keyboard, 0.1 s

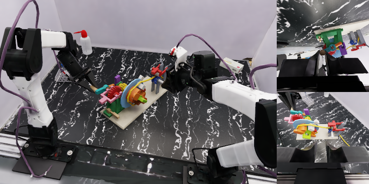R 112 540 626, -66 37 65, 69 -5 72, 33. L -193 603 653, 50 84 -19, 64 -22 73, 18. Camera 716, 0 69 72, 100 0 0

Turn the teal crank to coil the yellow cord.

L> x18
